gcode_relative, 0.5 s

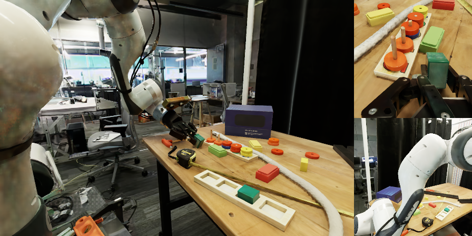R 539 139 28, 12 -89 -45, -99 -13 0, 27. Camera 61 -307 261, 64 74 -21, 75 -66 -3

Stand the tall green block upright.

G91 G1 X1.7 Y0.9 Z-0.2 A-0.4 B-0.2 C0.0 S45.5
